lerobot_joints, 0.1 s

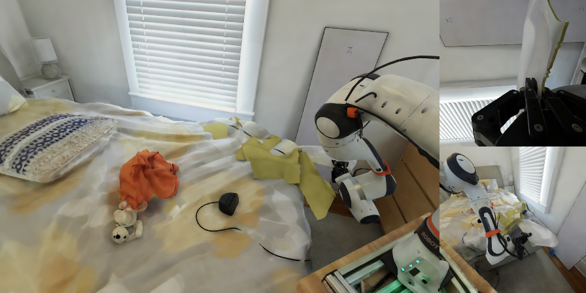R joints 19 76 -25 -127 -146 86 126, 514 -253 33, 90 -43 -1, 3 8 -100, 5. Camera -68 646 712, 75 -35 -56, -40 -91 4
{"j1.pos": 18.6, "j2.pos": 76.4, "j3.pos": -25.1, "j4.pos": -126.9, "j5.pos": -146.1, "j6.pos": 86.4, "j7.pos": 125.6, "grip.pos": 6}

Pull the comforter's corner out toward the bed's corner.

{"j1.pos": 20.6, "j2.pos": 73.0, "j3.pos": -24.7, "j4.pos": -130.8, "j5.pos": -146.2, "j6.pos": 85.5, "j7.pos": 127.4, "grip.pos": 1}
